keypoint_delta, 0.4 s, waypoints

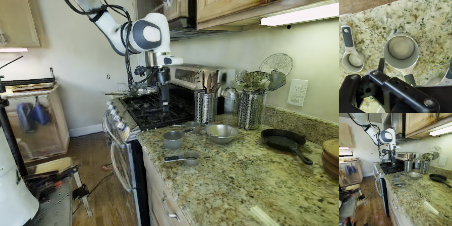R -31 215 664, 3 100 -8, -18 9 98, 88. Camera 374, -1 33 94, 100 4 0

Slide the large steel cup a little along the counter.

R499498500497501504499499495
